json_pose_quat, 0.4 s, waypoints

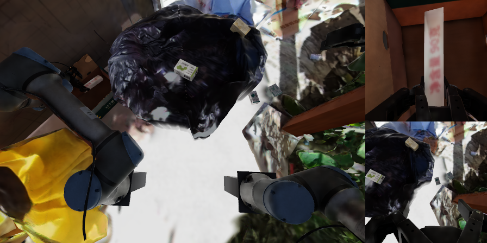R 375 -364 845, 45 -1 -89, -1 -100 0, 88. L 610 737 119, 19 -17 -97, -68 -73 -1, 32. Camera 76 -2 1183, 28 3 -96, 5 -100 -2
{"right": {"position": [0.375, -0.364, 0.845], "rotation": [0.002, 0.972, -0.005, 0.233], "gripper": 0.088}, "left": {"position": [0.610, 0.737, 0.119], "rotation": [0.043, 0.922, -0.366, 0.120], "gripper": 0.032}}

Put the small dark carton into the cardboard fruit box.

{"left": {"position": [0.598, 0.733, 0.032], "rotation": [0.045, 0.937, -0.316, 0.141], "gripper": 0.031}}
